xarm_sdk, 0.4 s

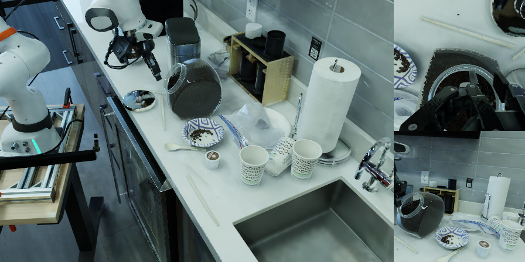R 439 104 165, 29 4 -96, -33 94 -6, 27. Camera 506 -1091 921, 5 76 -65, 100 -6 0
arm.set_servo_cartesian([439.1, 103.5, 165.1, -176.5, 16.9, -159.5])
arm.set_gripper_position(265)

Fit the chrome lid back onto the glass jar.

arm.set_servo_cartesian([422.3, 117.9, 145.5, -181.0, 1.5, -176.5])
arm.set_gripper_position(411)
